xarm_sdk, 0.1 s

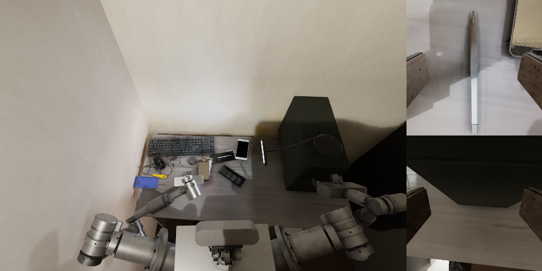R 250 -488 276, 57 4 -82, -2 -100 -6, 78. L 355 140 51, 31 3 -95, 7 -100 -1, 78. Camera -84 43 1230, 54 1 -84, -2 -100 -3
right.set_servo_cartesian([250.0, -488.0, 276.5, -176.0, -34.7, -3.3])
right.set_gripper_position(850)
left.set_servo_cartesian([355.0, 139.9, 50.8, -179.6, -18.0, 3.7])
left.set_gripper_position(849)

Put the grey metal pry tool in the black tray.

right.set_servo_cartesian([249.7, -488.0, 276.2, -176.0, -34.6, -3.3])
left.set_servo_cartesian([354.8, 140.1, 46.2, -179.7, -18.0, 4.2])
left.set_gripper_position(419)
